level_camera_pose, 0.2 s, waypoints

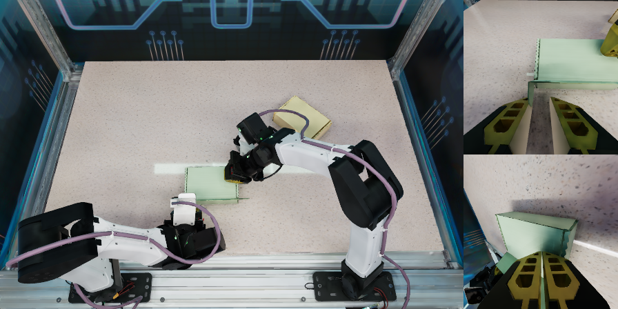R -4 898 446, -57 82 -2, 82 57 3, 0. L -116 915 352, -3 58 82, 100 0 3, 24. Camera 951, 0 86 50, 100 0 0
R499725361443582498582557503000 L471729338497558582600500503024

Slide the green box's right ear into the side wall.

R499726361444583497583556502000 L470729337497558582600501503024
